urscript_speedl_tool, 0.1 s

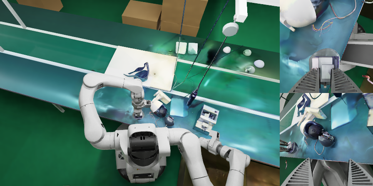R 360 1188 312, -51 67 53, 73 67 -15, 86. L -22 1229 499, -1 100 0, 8 0 -100, 25. Camera 1368, -1 87 49, 100 1 0

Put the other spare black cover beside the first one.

speedl(in_tool([0.000, 0.000, 0.000, 0.00, 0.00, 0.00]), a=5) # right
rq_move(70) # right
speedl(in_tool([0.073, 0.086, 0.014, -0.13, -0.10, -0.39]), a=5) # left
rq_move(223) # left
